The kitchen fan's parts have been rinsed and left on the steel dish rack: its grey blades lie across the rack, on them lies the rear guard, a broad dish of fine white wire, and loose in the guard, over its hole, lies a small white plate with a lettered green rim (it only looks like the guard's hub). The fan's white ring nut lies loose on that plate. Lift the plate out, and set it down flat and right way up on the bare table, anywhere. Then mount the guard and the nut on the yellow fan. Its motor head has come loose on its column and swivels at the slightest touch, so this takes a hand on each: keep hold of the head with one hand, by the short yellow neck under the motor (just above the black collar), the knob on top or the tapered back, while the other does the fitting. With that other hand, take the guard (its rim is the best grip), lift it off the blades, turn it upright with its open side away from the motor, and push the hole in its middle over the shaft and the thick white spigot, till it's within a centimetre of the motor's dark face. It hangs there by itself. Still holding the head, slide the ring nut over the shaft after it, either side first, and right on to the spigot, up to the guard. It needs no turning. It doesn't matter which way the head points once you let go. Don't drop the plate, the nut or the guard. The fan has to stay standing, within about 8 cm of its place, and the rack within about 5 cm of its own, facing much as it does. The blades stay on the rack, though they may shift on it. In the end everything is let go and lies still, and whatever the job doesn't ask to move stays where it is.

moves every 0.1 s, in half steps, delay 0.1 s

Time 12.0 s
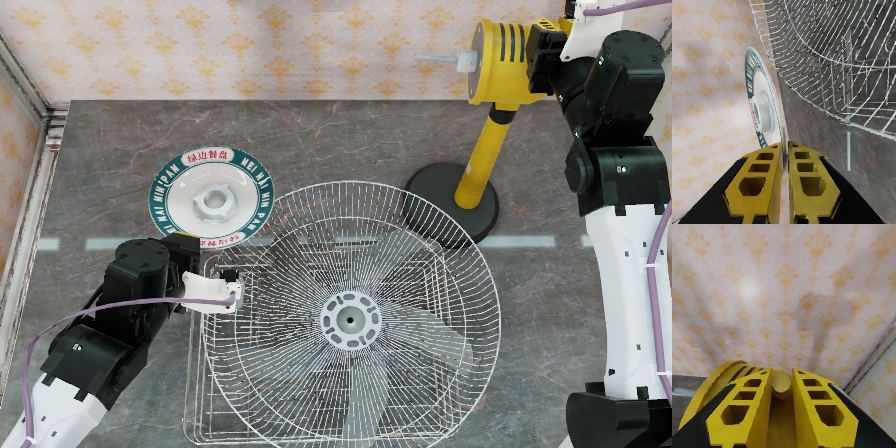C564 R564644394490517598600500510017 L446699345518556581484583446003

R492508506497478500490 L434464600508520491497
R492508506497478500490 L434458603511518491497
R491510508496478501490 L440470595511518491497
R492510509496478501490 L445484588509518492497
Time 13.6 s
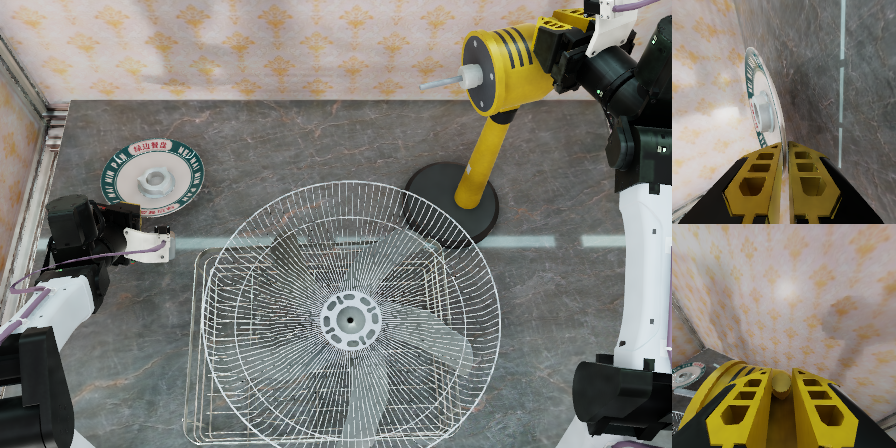C564 R563644395457516589590500543017 L413740376515560578487580441003

R493512503494488499490 L515550509512512493497
R493512503494490499490 L515540506511512491497
R493512501494492499490 L515532503509512492497
R494512502494494499490 L517530499507512492497
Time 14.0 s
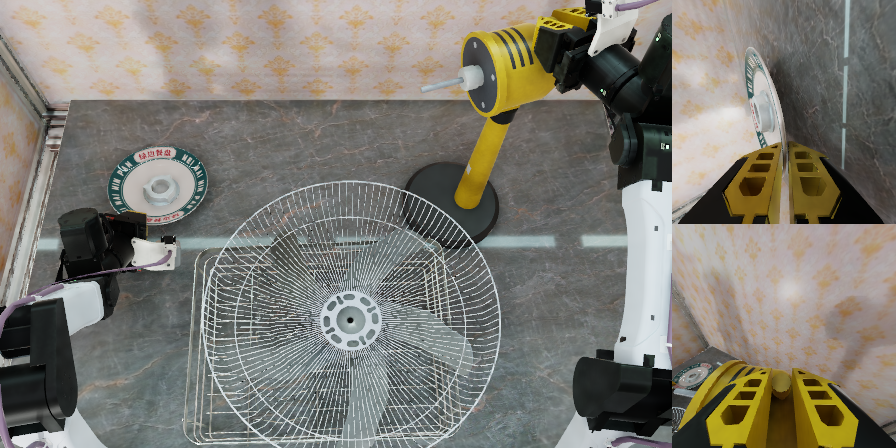C564 R563644395454516587589500546017 L412749377515557580486582444003

R496512501494496499490 L517526496504512492497
R498512501 L518522493502512490497
R501510502 L518518491501512492497
R501508502 L518518488500512490497
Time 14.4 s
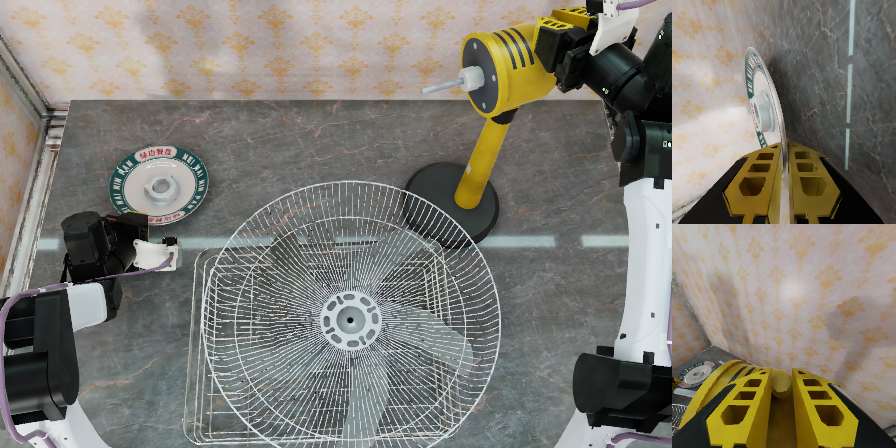C564 R563644395453516587588500548017 L412751378515555582486583446003

R501508502 L518518488498512491497
R501508502 L518520488497512490497
R501508502 L518520488497512490497
R500508500 L518520488497512490497
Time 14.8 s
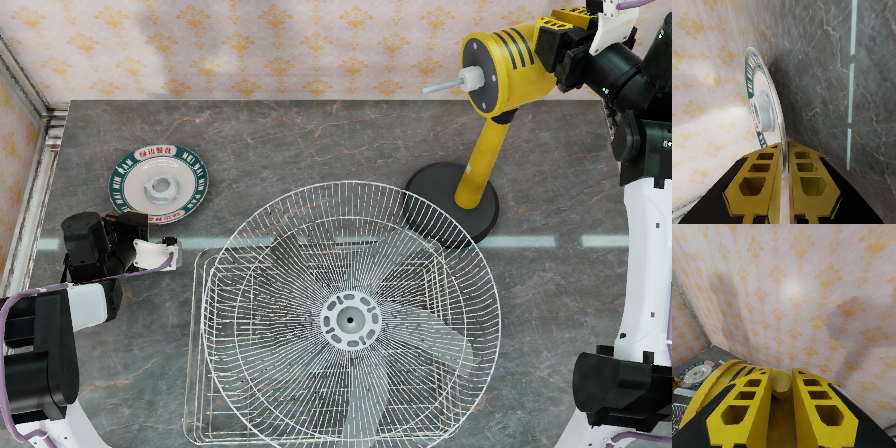C564 R563644395452516586588500548017 L412751378515555582486584447003

R501508502 L517516486497510493497
R501506502 L514508491498508494497
R501506502 L511504494499506496497
R501506502 L506504498
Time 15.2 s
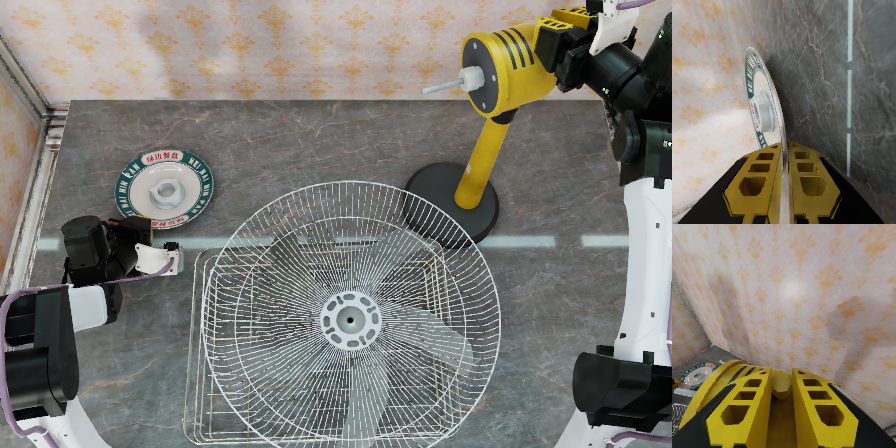C564 R563644395452516586588500548017 L414752377520555581486584447003

R501506502 L503504497
R501506502
R501506502
R501506502
